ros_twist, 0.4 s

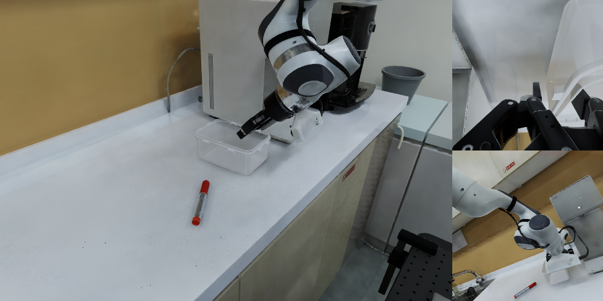R 617 -158 60, 67 11 -73, -9 99 7, 39. Camera 139 464 467, 57 -64 -51, -75 -66 0

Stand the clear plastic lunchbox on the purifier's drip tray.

twist: {linear: {x: -0.001, y: -0.001, z: 0.000}, angular: {x: 0.00, y: 0.00, z: -0.01}}
gripper: {position: 0.034}
